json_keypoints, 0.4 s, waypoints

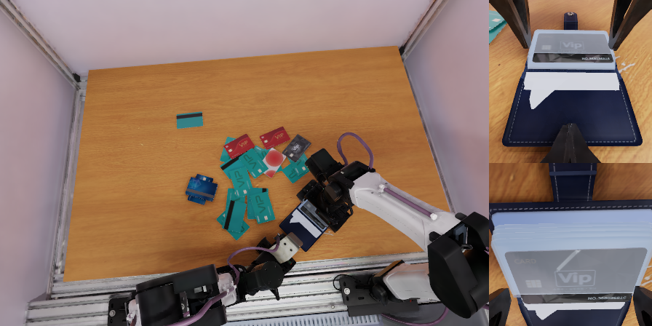R 209 -170 32, -10 13 -99, -78 -63 0, 88. L 145 -90 16, 57 -70 -43, -77 -63 1, 0. Camera 68 32 864, 34 -1 -94, -9 -100 -2
{"right": {"points": [220.6, -184.8, 150.2, 250.8, -136.1, 31.8, 167.0, -203.4, 31.6]}, "left": {"points": [77.0, -6.0, 67.5, 137.2, -96.7, 16.1, 152.7, -84.1, 15.8]}}

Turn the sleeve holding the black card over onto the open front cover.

{"right": {"points": [217.4, -183.2, 161.3, 242.8, -130.5, 43.4, 159.6, -199.0, 44.2]}, "left": {"points": [74.6, -4.4, 59.6, 134.3, -93.6, 5.0, 149.8, -81.0, 5.0]}}
